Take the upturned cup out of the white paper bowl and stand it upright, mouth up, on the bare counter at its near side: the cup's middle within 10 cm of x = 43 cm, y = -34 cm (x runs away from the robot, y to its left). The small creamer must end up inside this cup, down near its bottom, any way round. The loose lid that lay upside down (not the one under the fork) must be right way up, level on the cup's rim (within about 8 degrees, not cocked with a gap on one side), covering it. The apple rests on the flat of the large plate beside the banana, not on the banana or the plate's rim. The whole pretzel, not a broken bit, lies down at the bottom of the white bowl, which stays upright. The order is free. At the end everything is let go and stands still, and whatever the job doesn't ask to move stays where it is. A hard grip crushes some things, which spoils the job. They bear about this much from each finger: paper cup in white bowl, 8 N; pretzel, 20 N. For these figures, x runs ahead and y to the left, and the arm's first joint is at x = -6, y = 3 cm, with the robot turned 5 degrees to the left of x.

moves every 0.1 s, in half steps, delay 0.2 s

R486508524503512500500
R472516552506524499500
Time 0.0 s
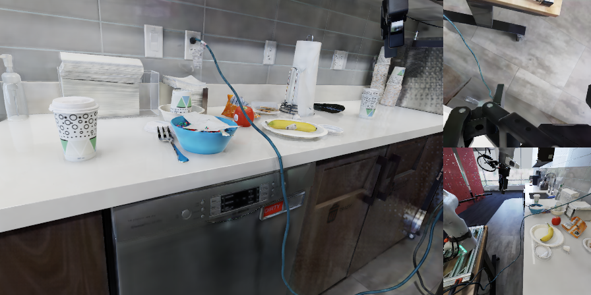C521 R584493377515595474451484414089e680413346

R462520567507530498500
R454522581507534498500
R448522589510538497500
R449518584510536497500
R449518587510536497500
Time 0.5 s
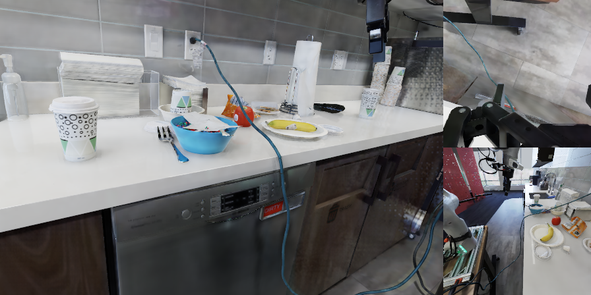C521 R580497385512596474440486421089e676413348

R448518589511538496500
R450516586511536496500
R449516587511538496500
R446518590510538497500
R449516584510536497500
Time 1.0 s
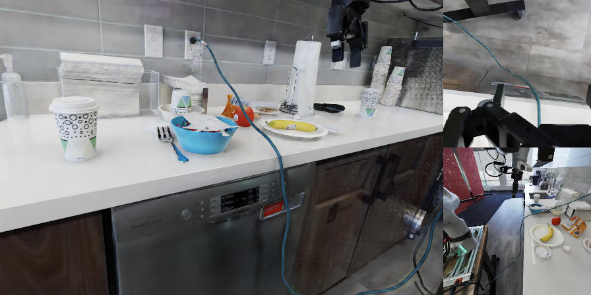C521 R572501399507597477423491437089e667412354

R448518589510538497500
R446518590511538496500
R450518586511536496500
R448518589511536496500
R445520592510538497500
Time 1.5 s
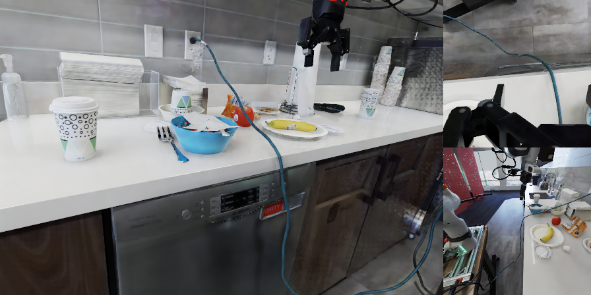C521 R563505415503598481410495458089e658413361

R449518587510536497500
R449518590510538497500
R447520593511540496500
R450518588510536497500
R448518589510536497500
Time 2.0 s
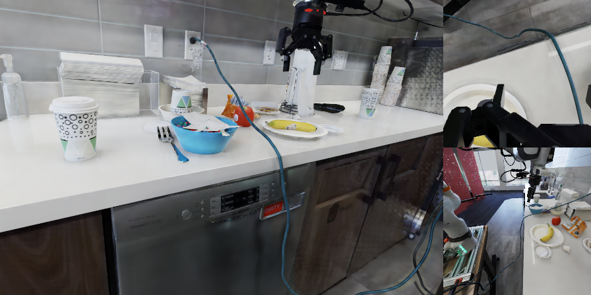C521 R556509427501599484403497477089e650415368

R447520593510538497500
R449518590510536497500
R448520591511538496500
R445520595511538496500
R448518589510536497500
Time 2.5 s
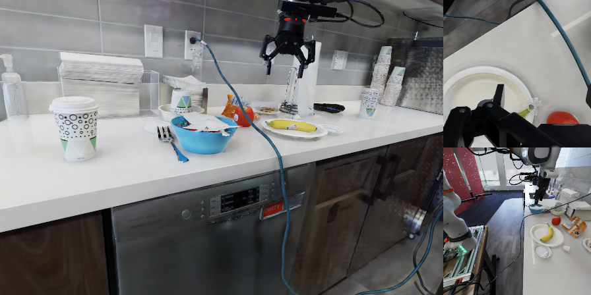C521 R548514443499599489400500502089e641421377

R445518592510538497500
R446518590511538499500
R449518587512534497500
R458512566510524497500
R462510557510522497500
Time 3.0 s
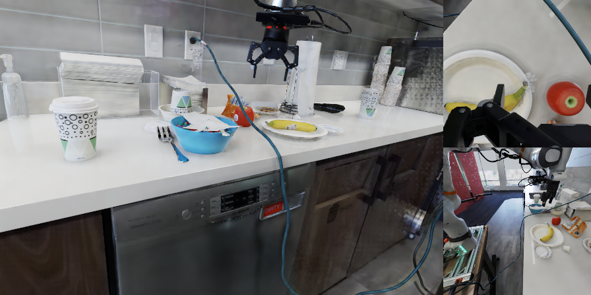C521 R541517456499600493403500522089e633426384

R466506550507520498500
R471504546507518498500
R474502543507516498500
R479502537505514497500
R482500532505512497500
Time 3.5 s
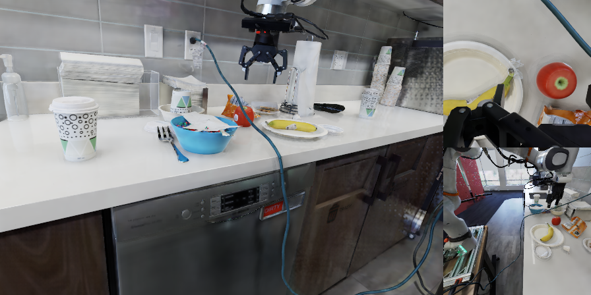C521 R536520464498600497406500534089e627432389

R486500527505512497500
R487498526504512495500
R489498524504510495500
R489498520504508495500
R494496513502506494500
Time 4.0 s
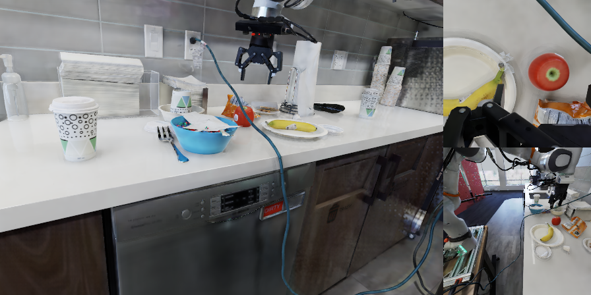C521 R533522469498600499409498541089e625436391

R498494509502504494500
R501494506502504494500
R502492504502504494500
R502492504
R502494504
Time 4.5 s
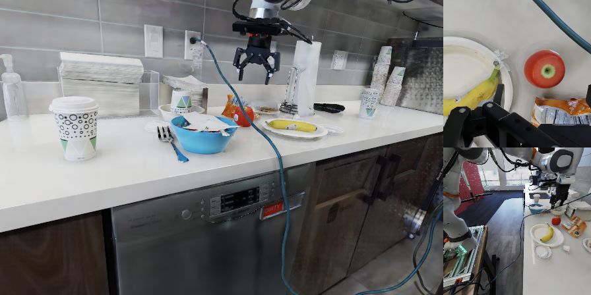C521 R532522470498600499410499543089e623437392

R500498503
hold
hold
hold
hold
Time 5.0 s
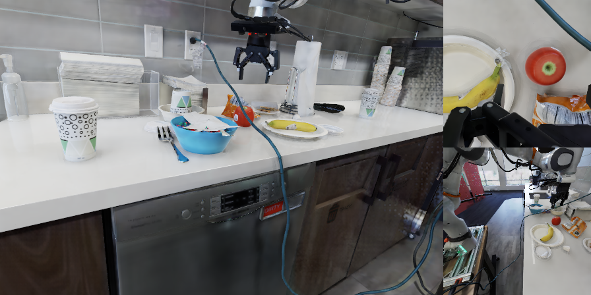C521 R532521471500600500410500544089e622438392

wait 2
R496522515488506508500
R491546531476512514500
R485572539468516518500
R481590544465514521500
R477574533472508519500
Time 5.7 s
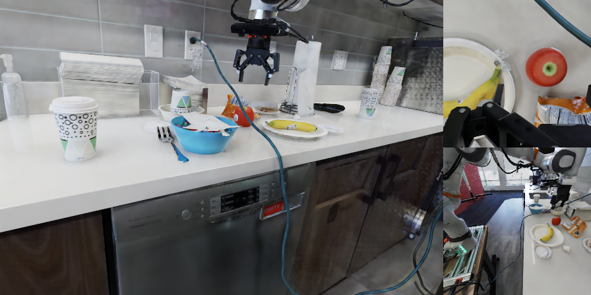C521 R533524472498600495412501548089e621441395

R472574513480504515500
R467566497487500513500
R467558487490498513500
R469552488494498513500
R472546493497498513500
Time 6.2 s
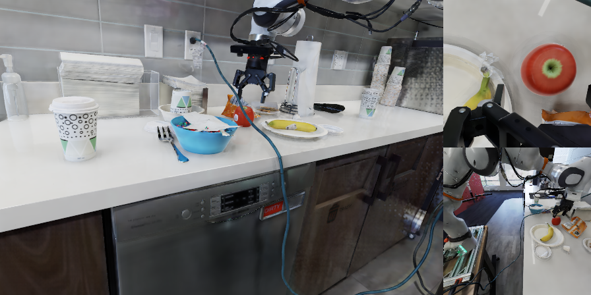C521 R532540477493598483415504553089e619451403

R477540497498500512500
R481534495498500512500
R481528495498500512500
R484522495500498510500
R485520493500498510500
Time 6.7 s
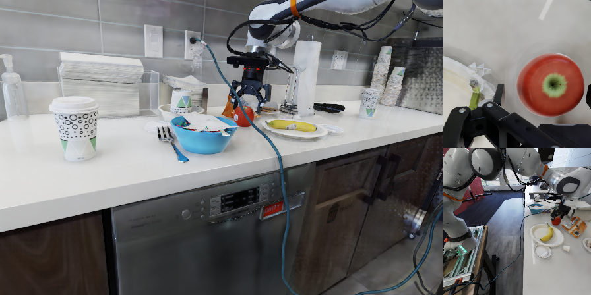C521 R530549476493598481415504553089e617455405

R485520493500498510500
R485520493500498510500
R488520493500500510500
R488514496500500510500
R488510496500500510500
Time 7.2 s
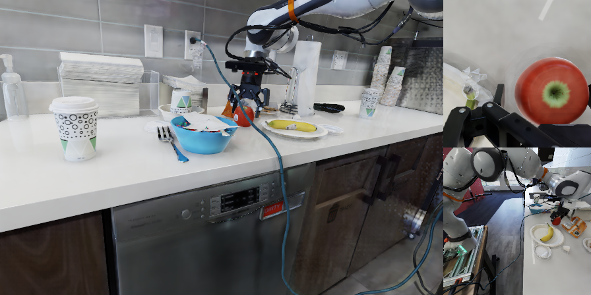C521 R529553475493598481415504553089e616456405

R490504497498500512500
R490502497498500512500
R491502495500498510464
R491502495500498510464
R494502495498498509466
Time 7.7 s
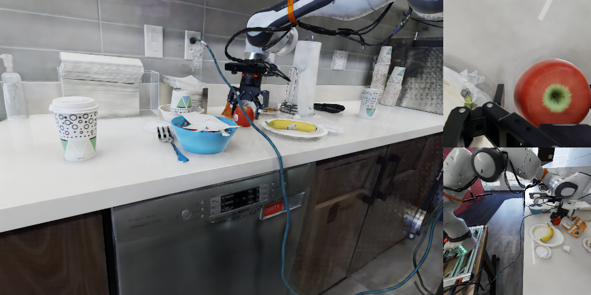C521 R528553475492598481415503553088e616457405

R499498494498500506475
R499498494498500503482
R499500494499500502483
R499500494499500502483
R499500494499500502483
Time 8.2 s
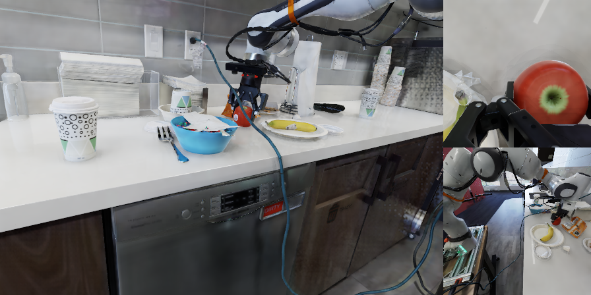C521 R527554475489598481415500553069e617456405

R501500496
R501500496
R502500497
hold
hold
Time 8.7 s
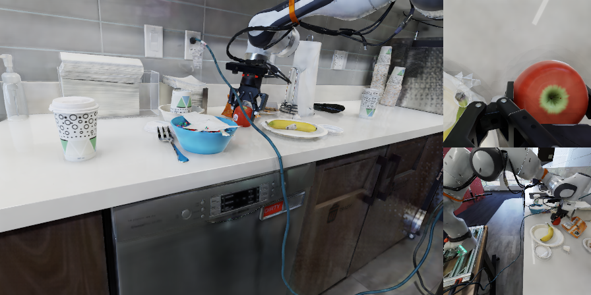C521 R527554475488597481415500553069e617455405

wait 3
R507458508
R513414516
R538384513500494500490
R562364506501490498490
R583392489501484498490
R596430472501480496490
R603464460499480494490
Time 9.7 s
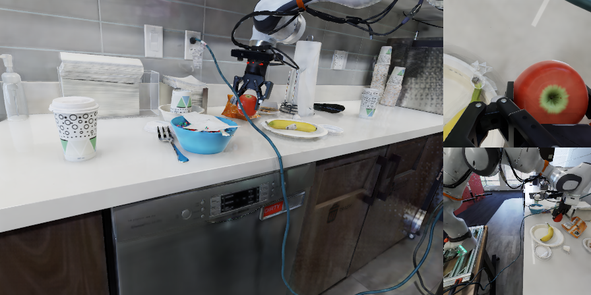C521 R532539476487597481413498550069e622448403

R606482454499478494490
R604486455502478497490
R601486463505480497490
R600482464507480498490
R600480467508478499490
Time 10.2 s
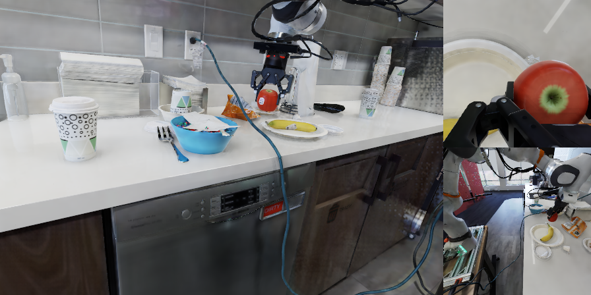C521 R547537468491597476408501538069e630436397

R599480469508478499490
R595498473508480499490
R589516478508482499490
R571520487510486497490
R547532502510490497490
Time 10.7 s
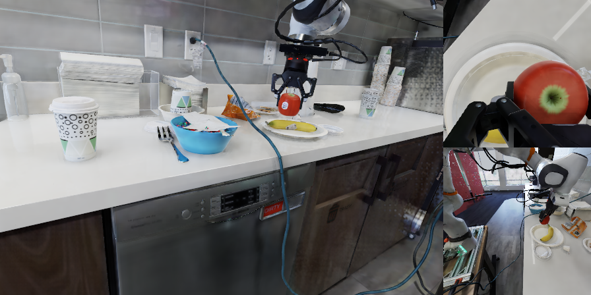C521 R565538458494596474403500525069e638427390

R526534513510494500490
R511534521510496500490
R503530525508498499490
R498516529508500499490
R492514532507500501490
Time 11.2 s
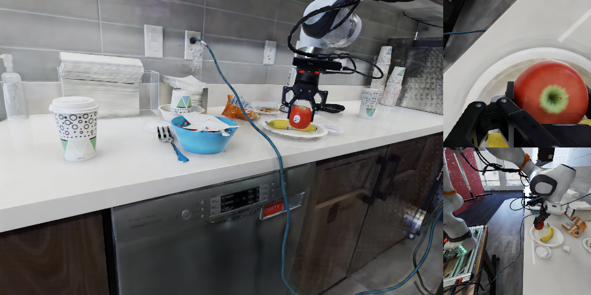C521 R572546454495597475402500521069e641425388

R490514533506500499490
R490514533506500499490
R488512531506500499490
R487512533507500501490
R487512533507500501490
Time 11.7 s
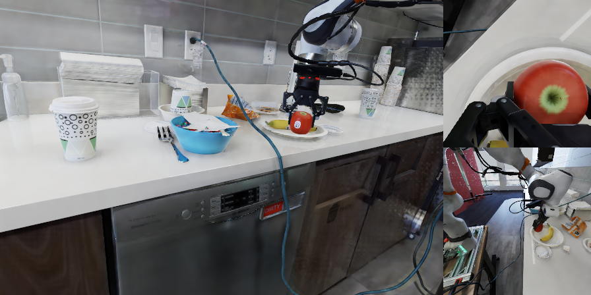C521 R573550454495597475402501521069e640425389

R485512532507500501490
R486508530
R486502530
R485498529
R485498529
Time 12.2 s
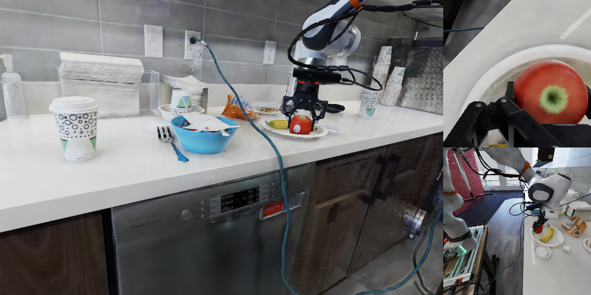C521 R573553454495597476402501521069e639426390

R485498529
R486498527504498501520
R489498524503498500520
R494498518501498498520
R498500512500500497512
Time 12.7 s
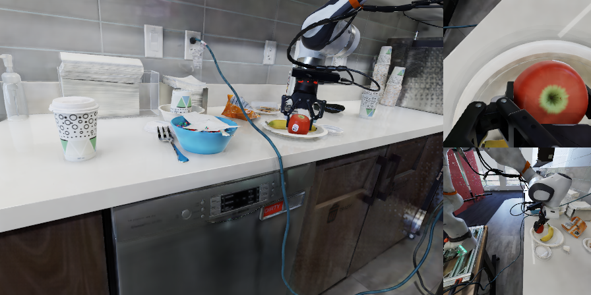C521 R572553456494597478402499521073e639426390

R503502502
R505502497
R508500493
R506496492
R505494494
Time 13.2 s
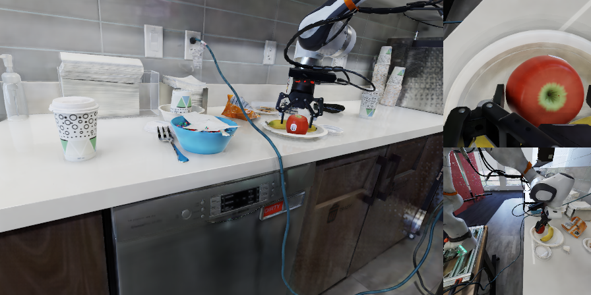C521 R571553459495598479402499521089e638428391

R504494495
R502496497
R502496497
R501498498
hold
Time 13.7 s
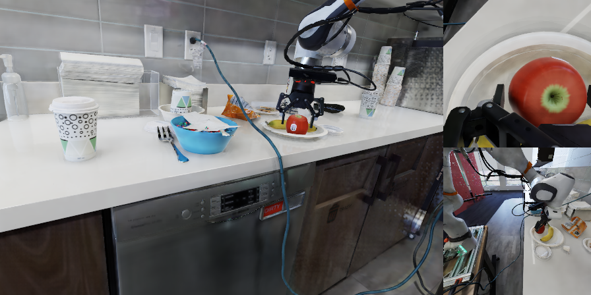C521 R571553458495597478402500520089e637428391

hold
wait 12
R503462505
R504424514
R510398526503492505500
R514388534507486508500
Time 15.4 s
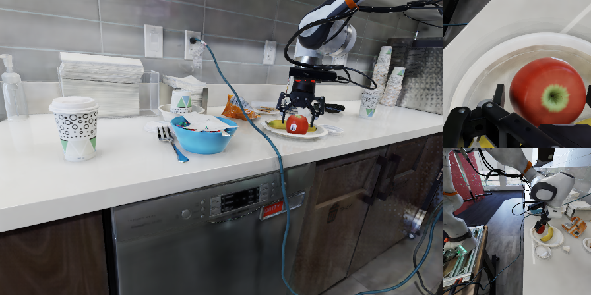C521 R572551458496597478402501521089e638427390

R525420533510474513500
R533456529512462517500
R539486525514454521500
R541502522515452522500
R537506524519452525460
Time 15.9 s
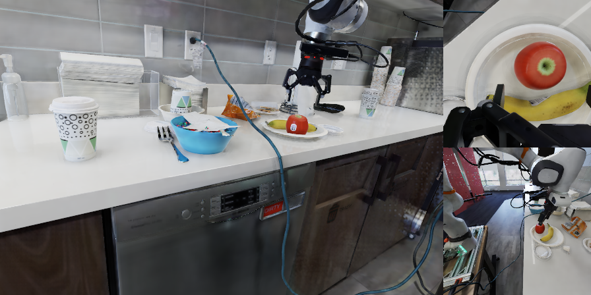C521 R575535463493598482401494509089e644422385

R533502523519452528460
R529498521519452531460
R529496521519452531460
R531494522519452531460
R531494525520452529468
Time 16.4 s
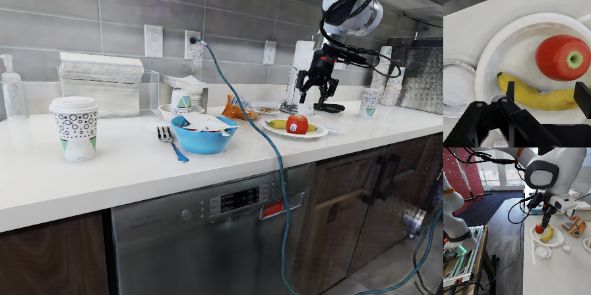C521 R583535467486598487404483478063e649420383

R531496525522452530477
R532496528523454529487
R535500530526456531500
R536502531529458531500
R541506532534460532500
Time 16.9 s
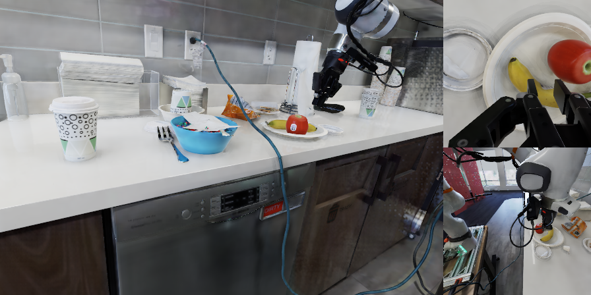C521 R589533470474596490419473448027e654418380

R544508535536464531500
R548512536542468531500
R550514537545472530500
R554518538546476529500
R557520538548480530500
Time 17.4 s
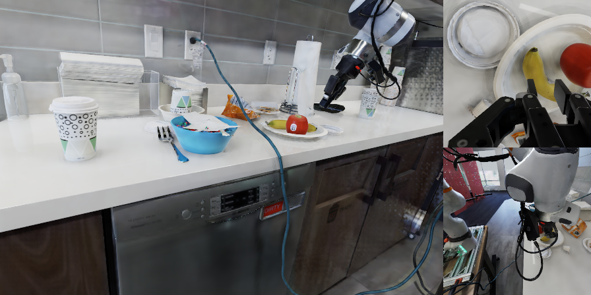C521 R597535475457590498440470426027e657417379

R559522539549482528500
R562522541549484528500
R560524540547486524500
R554524538542488521500
R542524534535488517500
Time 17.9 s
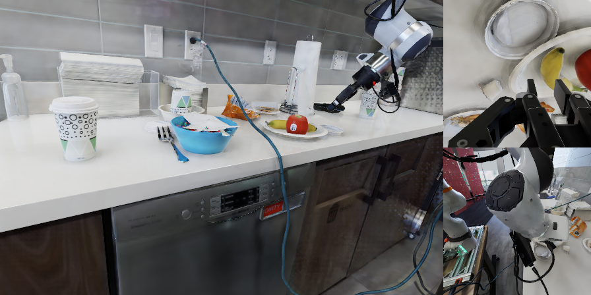C521 R605538480438577513456480412027e660416379

R529520528524492511500
R524518527521494509500
R520518526518494509500
R521518525520494511500
R524520527518496509500
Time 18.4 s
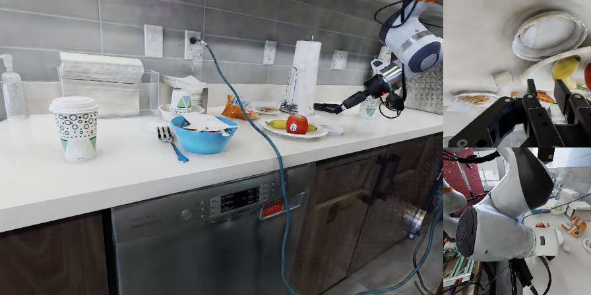C521 R611540483429567521464491407027e661417382

R528520530518496509500
R528520530518496509500
R522518527515498507500
R517516526512500504500
R511514524509502502500
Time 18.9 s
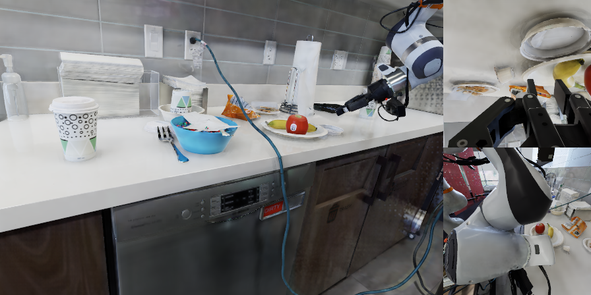C521 R614541484424561523468496405027e662418385

R509512525507502501500
R509510525507502501500
R509510525507502501500
R509512520506502499500
R508510516
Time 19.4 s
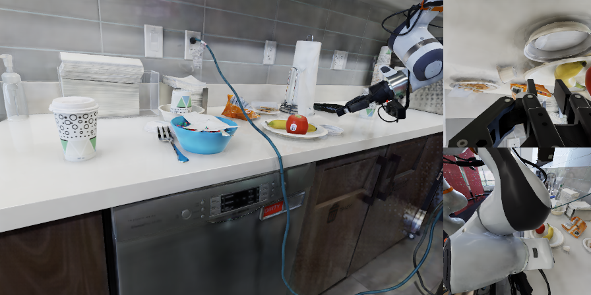C521 R615541485423559524469498405027e662419386

R504508508
R502502504
hold
hold
R500496497
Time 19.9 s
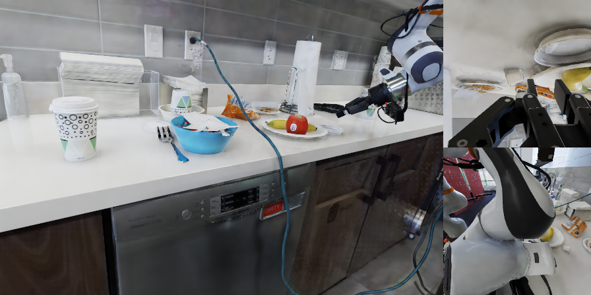C521 R616543487423559526468500405027e662420388

R500498497
R500498497
R500498497
R500498497
R500498497
R500498497
R500498497
R500498497
R500498497
R500498497
R500498497
R500498497
R500498497
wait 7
R492518507
R483532512
R483534512
R484544518
R485548522
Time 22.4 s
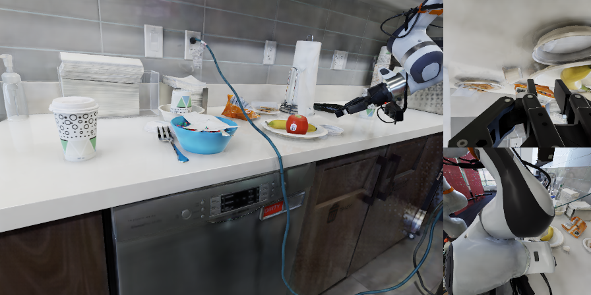C521 R614543487423558526468499405027e662420388

R487548526
R489546527
R490544525
R491540524
R493538522
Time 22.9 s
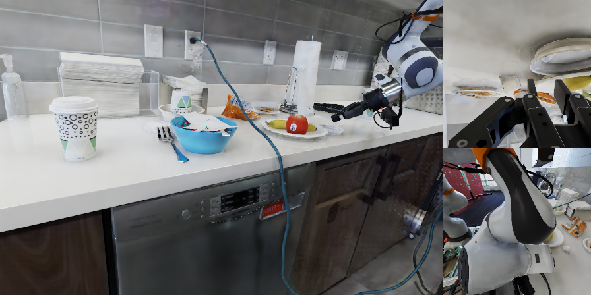C521 R612548487423558526467498406027e660422392

R494538523
R494536523
R495532522
R495526522
R495522519
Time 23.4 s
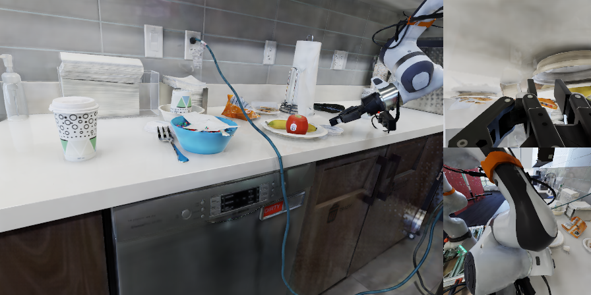C521 R612552487423558526467498406027e659423395

R495518519
R495518519504500498473
R496518518504500498473
R498518516502498497476
R498514512501498498486
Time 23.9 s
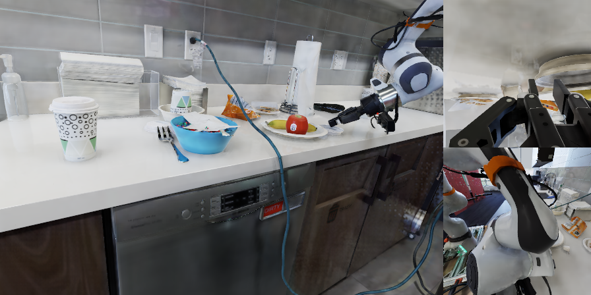C521 R611553488423558526467499406020e659424396

R501508508501500498495
R503508502
R504506498
R504506495
R504506495
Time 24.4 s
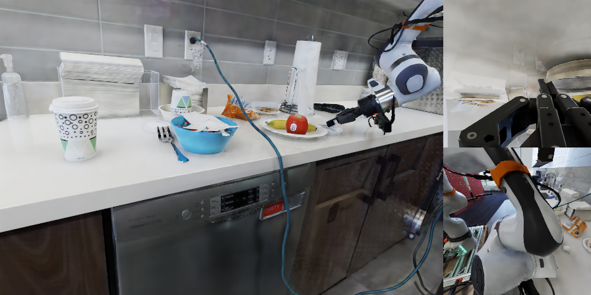C521 R611554490423558527467500405003e658425398

R504506495
R504506495
R504506495
R504506495
R504506495
R504506495
R504506495
R504506495
R504506495
R504506495
R504506495
R517502498
R527496501
R540488504
R545478505
R532450505499498502497
R518420504496498505497
R487402510489504520497
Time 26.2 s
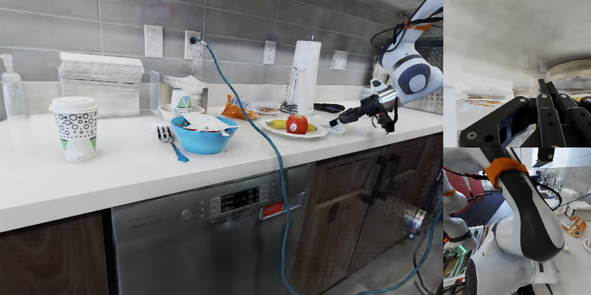C521 R615554492425559528466502406003e659425397

R462390519484510533497
R446394523480512545497
R440402527477516548497
R458426521447532550497
R476450511416546551497
